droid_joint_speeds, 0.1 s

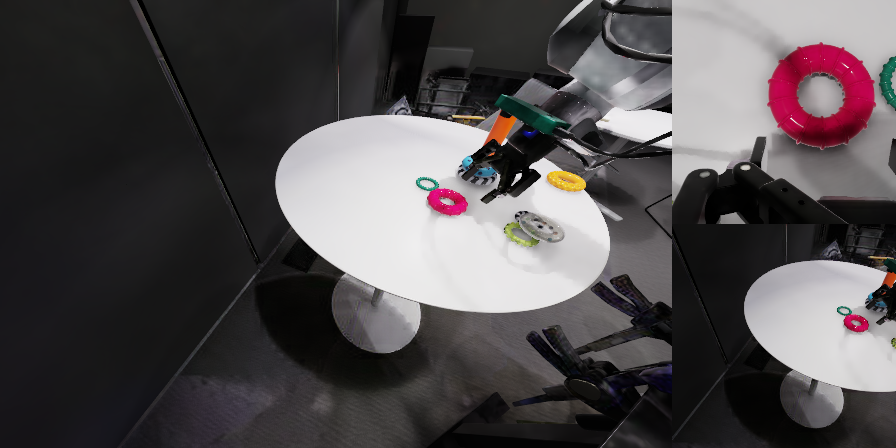R joints 0 32 -5 -120 62 144 51, 582 15 48, 17 47 -86, 94 -34 0, 88. Camera 348 501 364, 62 -30 -73, -43 -90 1

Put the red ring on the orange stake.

[0.00, 0.05, 0.02, 0.04, 0.02, 0.02, -0.01, 0.00]
